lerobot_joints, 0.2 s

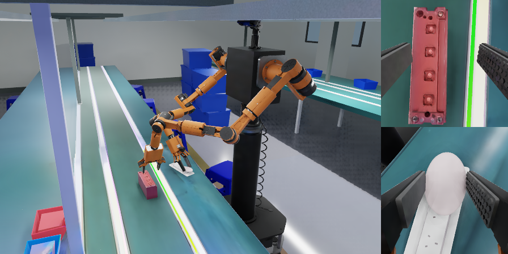R joints 139 -82 -135 -56 71 94 -92, 360 -57 35, -31 46 -83, 83 56 -1, 46. L joints -132 -95 140 -58 -49 70 46, 589 33 107, 3 -48 -88, -100 -7 0, 70. Camera 850 1348 827, -32 -88 -34, -94 34 0
{"right_j1.pos": 139.5, "right_j2.pos": -81.7, "right_j3.pos": -135.4, "right_j4.pos": -55.9, "right_j5.pos": 71.4, "right_j6.pos": 93.6, "right_j7.pos": -92.2, "right_grip.pos": 63, "left_j1.pos": -132.4, "left_j2.pos": -94.6, "left_j3.pos": 139.8, "left_j4.pos": -57.6, "left_j5.pos": -48.5, "left_j6.pos": 70.1, "left_j7.pos": 46.2, "left_grip.pos": 97}

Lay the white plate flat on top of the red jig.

{"right_j1.pos": 137.6, "right_j2.pos": -79.6, "right_j3.pos": -133.4, "right_j4.pos": -60.8, "right_j5.pos": 70.7, "right_j6.pos": 92.9, "right_j7.pos": -86.5, "right_grip.pos": 55, "left_j1.pos": -131.9, "left_j2.pos": -93.9, "left_j3.pos": 141.0, "left_j4.pos": -61.4, "left_j5.pos": -47.6, "left_j6.pos": 71.9, "left_j7.pos": 42.9, "left_grip.pos": 100}
